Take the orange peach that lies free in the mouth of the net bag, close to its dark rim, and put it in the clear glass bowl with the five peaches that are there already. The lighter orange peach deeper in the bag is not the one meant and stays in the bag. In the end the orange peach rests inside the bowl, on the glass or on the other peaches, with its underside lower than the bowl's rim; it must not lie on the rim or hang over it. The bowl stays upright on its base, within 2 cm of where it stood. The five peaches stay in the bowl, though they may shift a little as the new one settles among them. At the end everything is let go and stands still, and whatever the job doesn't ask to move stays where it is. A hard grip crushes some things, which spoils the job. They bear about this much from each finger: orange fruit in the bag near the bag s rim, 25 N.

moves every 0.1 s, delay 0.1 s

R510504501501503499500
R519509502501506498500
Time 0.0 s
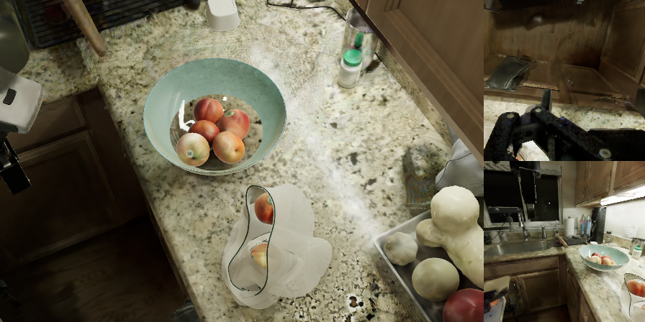C558 R413686365492600506443491582088e329614282

R540518504502513496500
R556526505503519494500
R571534505503523493500
R579538505503525493500
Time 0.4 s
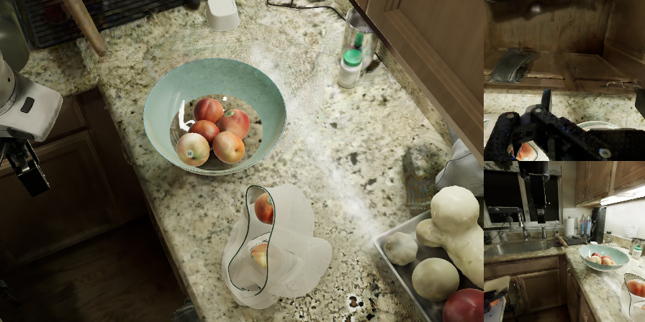C558 R423690367498599510453490588088e331612286

R582540505503526493500
R582540505503527493500
R581541506502527492500
R581540506502527492500
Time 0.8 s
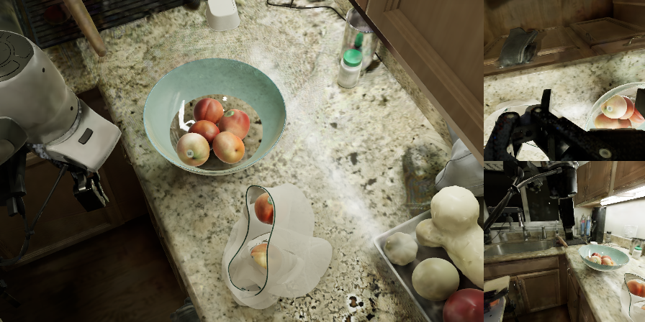C558 R446702369509599514476488596088e342605298

R581540508502526492500
R581541510503525492500
R581544510503524493500
R581547510503524493500
